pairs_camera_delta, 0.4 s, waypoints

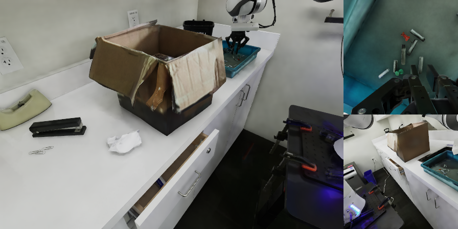R 381 -378 1068, 5 76 64, -99 -4 12, 20. Camera 439, -1 -76 -64

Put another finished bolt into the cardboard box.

position x=-2 y=+13 z=+18 rotation rx=-0.1 ry=-0.7 rz=+2.3 grip=+1
